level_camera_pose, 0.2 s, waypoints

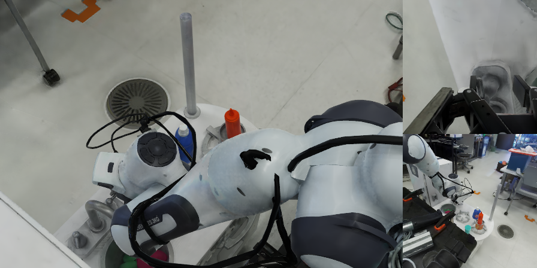R -183 1091 501, -31 94 14, 58 31 -75, 48. Camera 1146, 0 85 53, 100 0 0
R454773375469594514558531425048

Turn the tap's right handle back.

R456773374469594516555531422048
